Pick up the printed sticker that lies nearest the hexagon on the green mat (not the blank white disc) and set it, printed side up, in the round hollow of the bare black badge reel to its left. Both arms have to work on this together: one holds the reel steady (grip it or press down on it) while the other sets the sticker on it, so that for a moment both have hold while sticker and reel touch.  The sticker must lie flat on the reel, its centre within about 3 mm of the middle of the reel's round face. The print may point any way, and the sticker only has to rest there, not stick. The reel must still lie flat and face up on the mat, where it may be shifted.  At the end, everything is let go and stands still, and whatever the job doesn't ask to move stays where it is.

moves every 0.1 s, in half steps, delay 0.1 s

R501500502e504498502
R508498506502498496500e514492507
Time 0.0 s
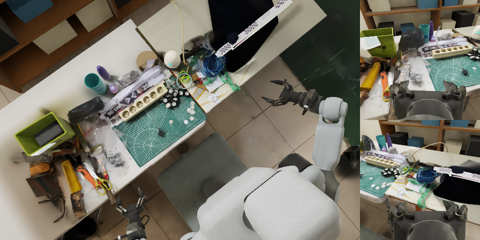C580 R597820346432559542551498586090e644801226 L438821230470558576593501536089e523777113

R518498511501496492500e529482515
R526494517501494486500e545472525
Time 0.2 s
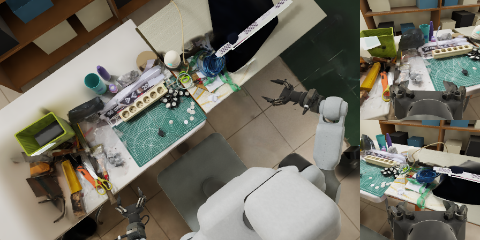C580 R598820346432560542551497586090e646800227 L438821230470558576593501536089e523777113

R532490525503492482500e559460534
R536486532503490479500e566448543
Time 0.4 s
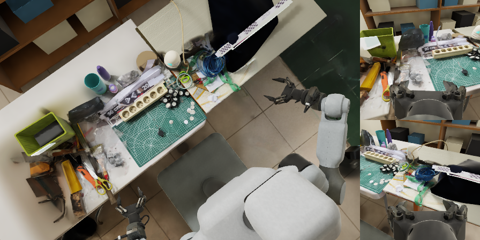C580 R600820348434563541549494587090e650797230 L438821230470558576593501536089e523777113

R536484538503486476500e573438553
R534478545506484474500e578426565
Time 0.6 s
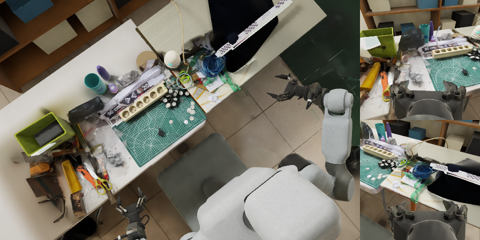C580 R604818351437567539545490589090e656792234 L438821230470558576593501536089e523777113

R526474552505482472500e575414575
R516472555504478470500e572402589
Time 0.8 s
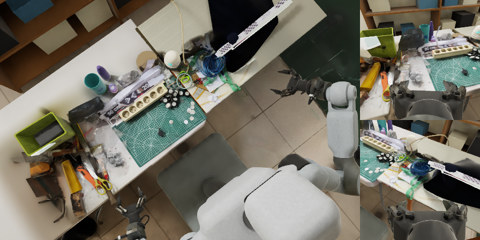C580 R606817355440570538541486590090e662787239 L438821230470558576593501536089e523777113

R501470560505476469500e562394602
R486472563504474468500e549388611
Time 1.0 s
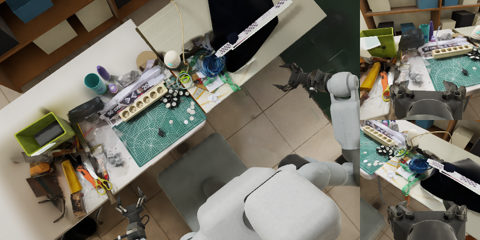C580 R608813362446577535531480593090e670775249 L438821230470558576593501536089e523777113

R464474563504470468500e532384626
R443478563504466470500e513384634
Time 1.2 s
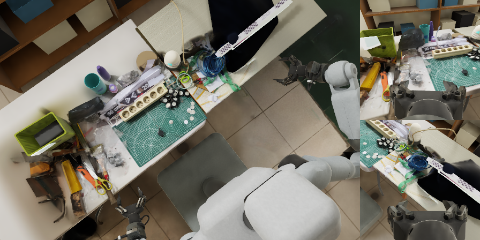C580 R606811368451581531521476595090e674765260 L438821230470558576593501536089e523777113

R422488557502464472500e493386641
R402500548502464472500e470394645
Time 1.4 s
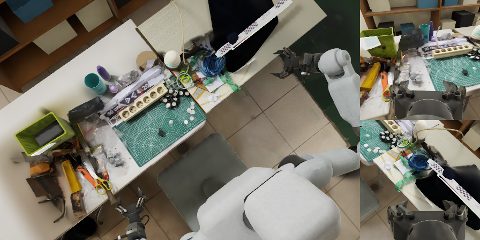C580 R600809374456585527508474596090e675754273 L438821230470558576593501536089e523777113

R378512537499460474500e448404648
R358524522496458477500e425416649
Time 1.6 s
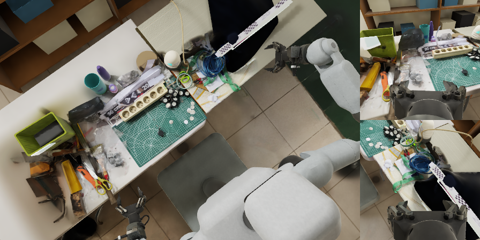C580 R591809379460589523494473596090e672744286 L438821230470558576593501536089e523777113

R345538507496458480500e406432645
R331556485494458481500e390450635
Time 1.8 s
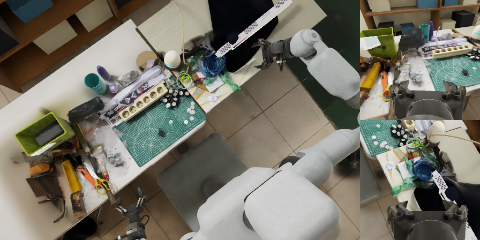C580 R577811381464592517479475595090e665736300 L438821230470558576593501536089e523777113

R324570462491458484500e375466624
R321576443491458487500e364482612
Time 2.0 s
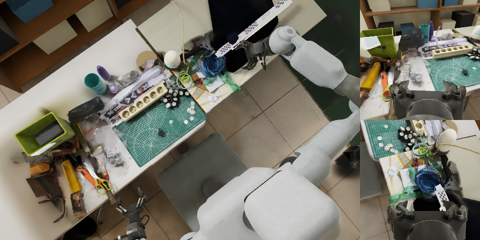C580 R561816380467594510466478591090e654732313 L438821230470558576593501536089e523777113

R323584421489460491500e358500596
R327590401488462492500e355514580
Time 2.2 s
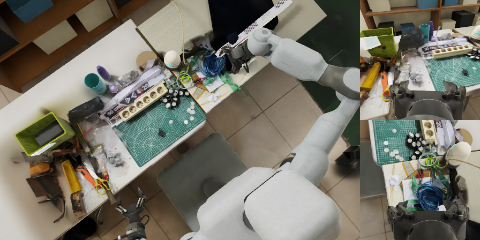C580 R544823374470595503453482586090e641731323 L438821230470558576593501536089e523777113

R337590385486462493500e355526565
R346588371485464497500e360534549
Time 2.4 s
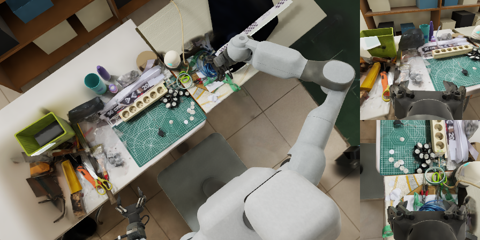C580 R528832365472596496442487581090e628732330 L438821230470558576593501536089e523777113

R361582364485468497500e368540534
R380576361485472497500e378544521
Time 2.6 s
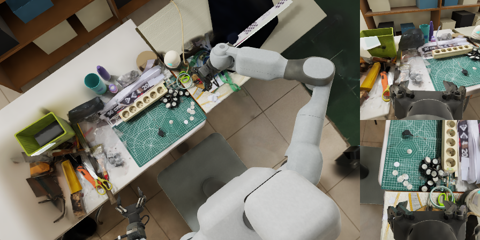C580 R513840353474596488433491574090e615735334 L438821230470558576593501536089e523777113

R392566363484474500500e390544510
R410558372487478500500e405542503
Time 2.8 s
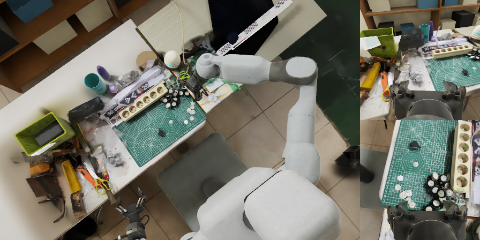C580 R502847340475595481427495568090e604739336 L438821230470558576593501536089e523777113

R427548386490482501500e421536497
R443536404490486501500e437530494
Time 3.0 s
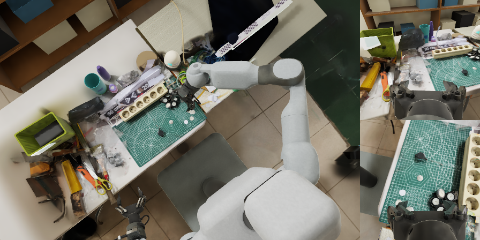C580 R494852328477594475423497563090e595743337 L438821230470558576593501536089e523777113

R460524429492490499500e454524495
R476514457496494501500e473514497
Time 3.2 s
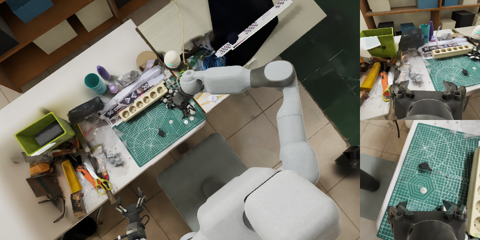C580 R489855320478593471420499560090e590746336 L438821230470558576593501536089e523777113

R490506479e490506498
R499502493
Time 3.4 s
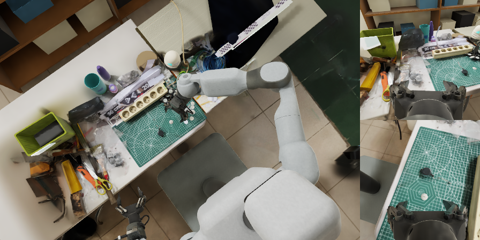C580 R487856317478593470419499559090e587747336 L438821230470558576593501536089e523777113

R502502496
R500502497
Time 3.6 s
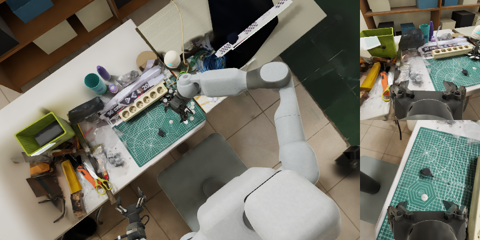C580 R487856316478593470419499559090e587747336 L438821230470558576593501536089e523777113

R500502497
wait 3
R497504497500500500460 L517514525503502500460
R495508494500500500460 L532526549504504502460
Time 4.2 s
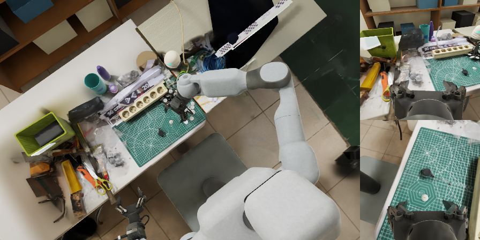C580 R487856316478593470419499558090e587747336 L438821230470558576593501536089e523777113

R492514491500500500460 L557542581506506500470
R492518491499500498474 L567552598508506501489e476534518
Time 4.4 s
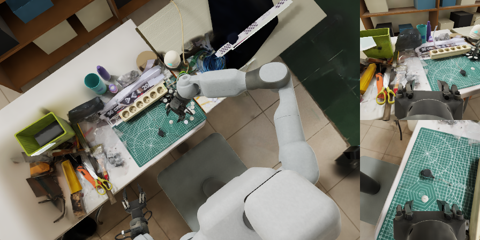C580 R486857315477593470419499558055e586748336 L441825236470557577594502535056e523780114

R493520492499500498485 L574558610510508499500e471542525
R493520492500500500494 L574564607507510499500
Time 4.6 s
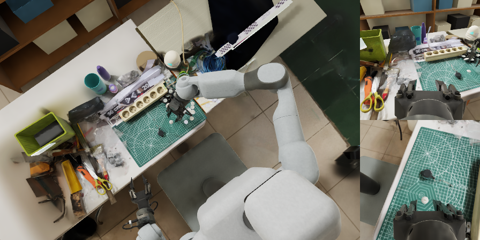C580 R485859315478593469419500558039e585749335 L448830247471554579594502533050e521784117

R495522494 L570564609510510499500
R498522494 L569564607510508499500
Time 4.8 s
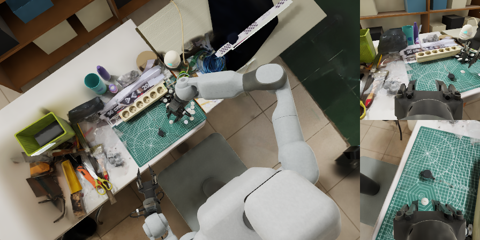C580 R485861314478593469419500558035e584750335 L455836258474551582595502530050e518789121

R499520498 L563570604507508499500
R499520498 L560570606508508501500
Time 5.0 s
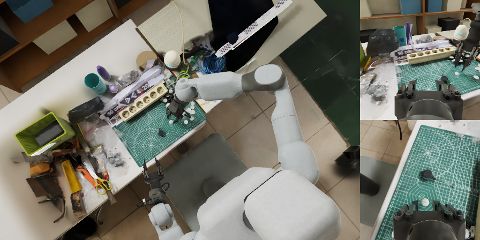C580 R484863313478593469419500558035e583751335 L461842268476549584596501527050e517795127

R498518501 L547568594506506500500
R500514500 L541566581504506499500e475544556
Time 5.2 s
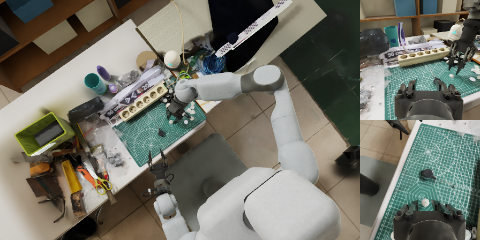C580 R484865313478593469419500558035e583752334 L466849278477546586597501525050e516801133

R500510503 L524556564506504500500e467532544
R500508503 L517554554503504500500
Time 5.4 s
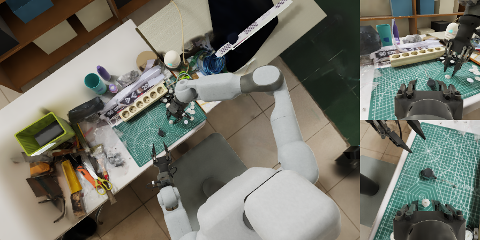C580 R484866313478593469419500558035e583753334 L470854286479544587597501523050e515805139

R500504503 L507542536502504499500
L502530527
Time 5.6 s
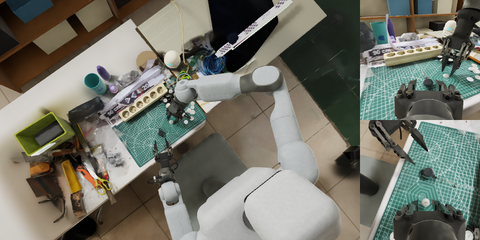C580 R484866313478593469419500558035e582753334 L471858290480543588597500522050e513807142

L499518511e481506509
L502508506e484500500
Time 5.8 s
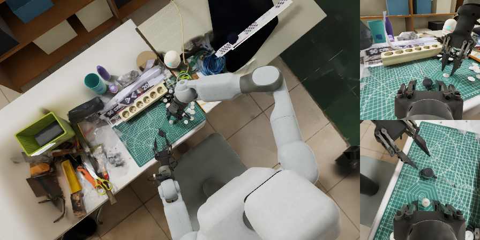C580 R484866313478593469419500558035e582753334 L471861293481543588598500522050e511809144

hold
hold
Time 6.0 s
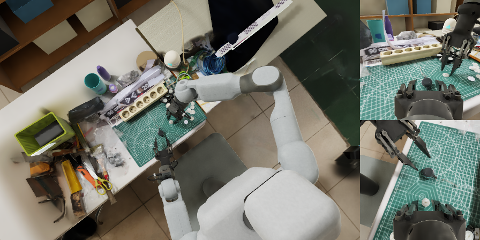C580 R484866313478593469419500558035e582753334 L471862293481543588598500521050e510809144

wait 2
L498502504
R498502501 L498504507
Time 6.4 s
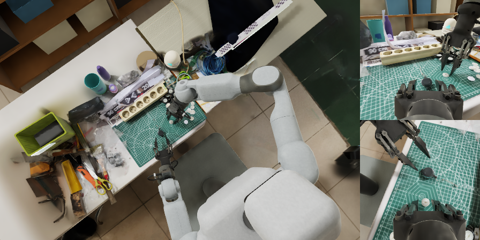C580 R484866313478593469419500558035e582753334 L471862293481543588598500521050e510809145

L498506507
R500504500 L499506508e481502503
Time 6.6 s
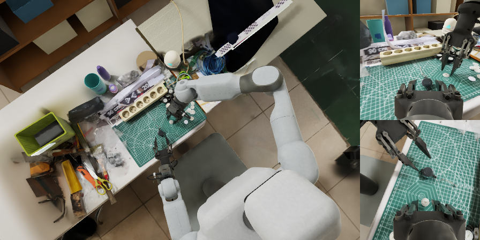C580 R484867313478593470419500558035e582753334 L471862294481543588598500521050e509809145

L501504507e479500500
L500504506
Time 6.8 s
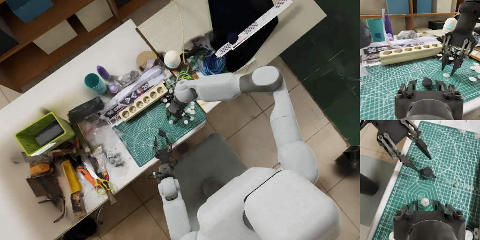C580 R484867313478593470419500558035e582753334 L471863295481543588598500522050e508810146

L501506507
R501504502 L499506508
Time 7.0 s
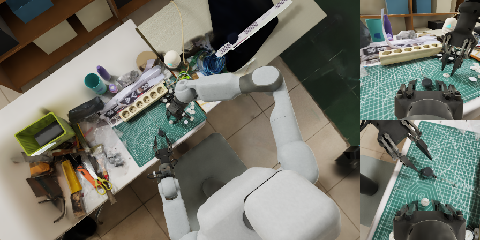C580 R484867313478593469419500558035e582753334 L471863295481543588598500521050e506810146

R501504502 L499506508
L500504506
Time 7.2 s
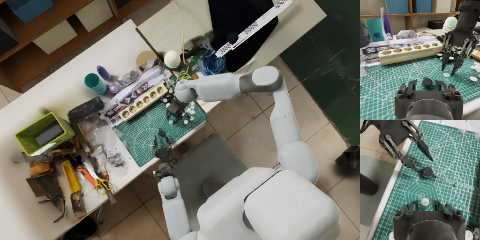C580 R484867313478593469419500558035e582753334 L471864296481543588598500521050e506810147

L501504507e484500503
R500502500 L502504509e481500503
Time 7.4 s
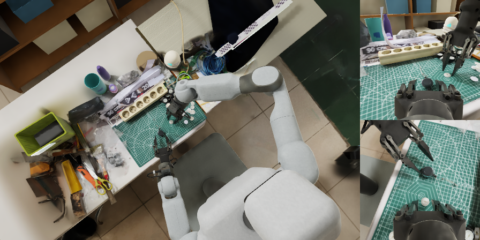C580 R484867313478593469419500558035e582753334 L470864296481543588598500521050e506810147

R500504500 L499506508
L499506508
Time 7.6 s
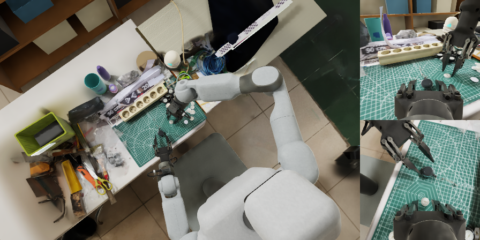C580 R484867313478593469419500558035e582753334 L471865297481543588598500521050e504811148

L500504506
R500502500 L501504504
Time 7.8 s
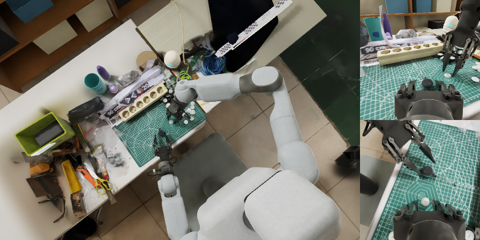C580 R484868313478593469419500558035e582754334 L470865298481543588598500521050e503811148

L501504507
R500504500 L501506510
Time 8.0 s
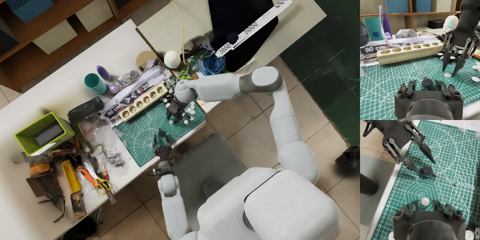C580 R484868313478593469419500558035e582754334 L470866298481543588598500521050e503811148

R500504500 L501504507501500502495e487502503
R500504500 L503504503501500502495e486498499
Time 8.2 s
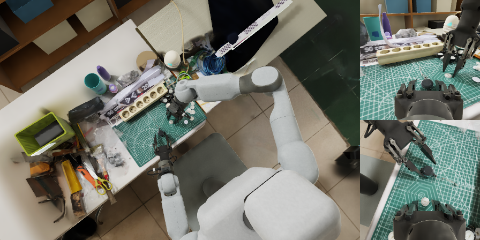C580 R484868313478593469419500558035e582754334 L470866299480542588598500522050e503811149

R500504500 L502504499500500500494
L500504500
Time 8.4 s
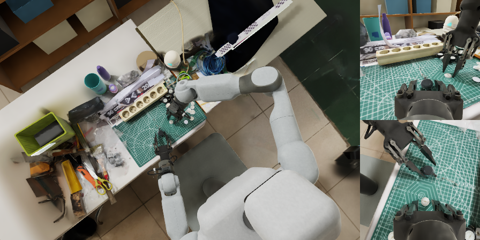C580 R484869313478593469419500558035e582754334 L470866299480542589598500521046e502811149

R500504500
L500502500
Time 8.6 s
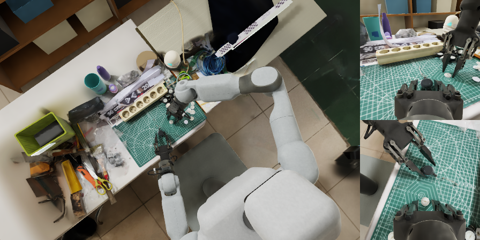C580 R484869313478593469419500558035e582754334 L470867299480542589598500522044e501811149

R502504499 L500502500
L500504500
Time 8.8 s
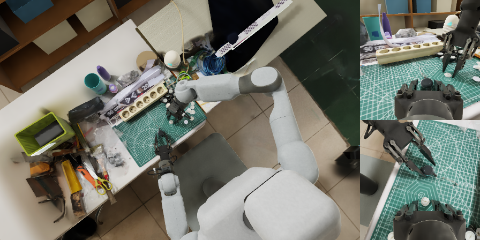C580 R484869313478593469419500558035e582754334 L470867299480542589598500522044e501811149

R500504500 L500504500
R500500500 L500500500
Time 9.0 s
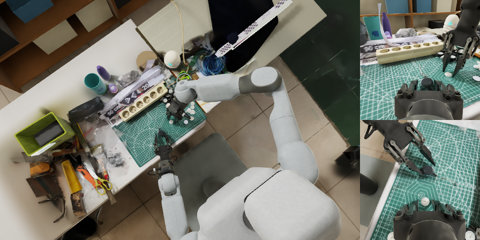C580 R484869313478593469419500558035e582754334 L470867299480542588598500522044e501811149

L500500500
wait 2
R500502500500500500495 L500500500500500500495
R500502500500500500495 L500500500500500500495
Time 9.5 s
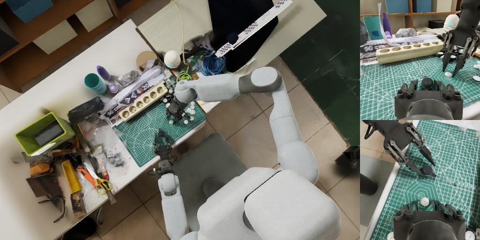C580 R484869313478593469419500558035e582754334 L470867299480542588598500522043e501811149

R500502500500500500494 L500500500500500500494
R502502499500500500494 L500500500500500500494
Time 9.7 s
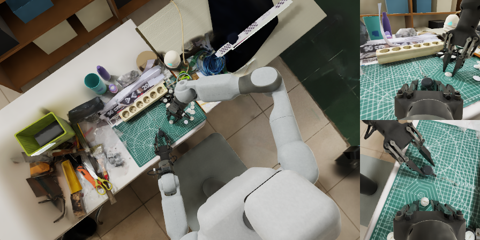C580 R484869314478593469419499558032e582754334 L470867299480542588598500522040e501811149

R502502499500500500494 L500500500500500500494
R502502499500500500494 L500500500500500500494
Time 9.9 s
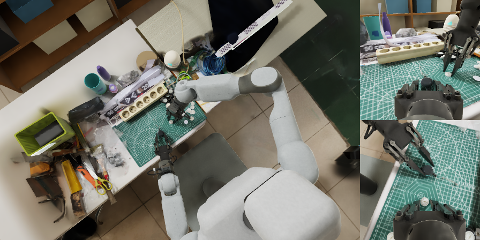C580 R484869314477593470419499558028e582754334 L470867299480542589598500522036e501811149

R502502499500500500494 L500500500500500500494
R502502499500500500494 L500500500500500500494
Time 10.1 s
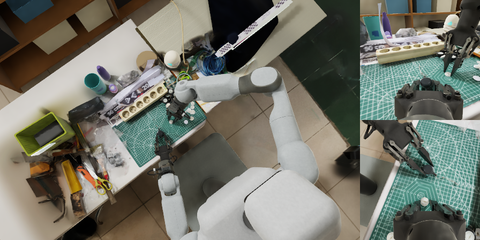C580 R484869314477593470419499558024e582754334 L470867299480542589598500522033e501811149

R502502499500500500494 L500500500500500500494
R502500499500500500494 L500500500500500500495
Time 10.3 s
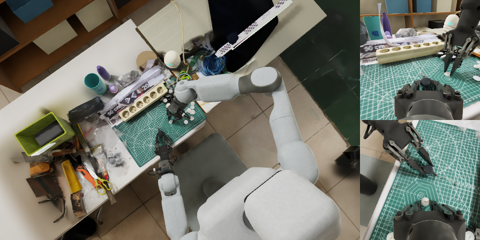C580 R484869314477593470419499558021e582754334 L470867299480542589598500522032e501811149

R502500499500500500495 L500500500500500500495
R500500500500500500495 L500500500500500500507
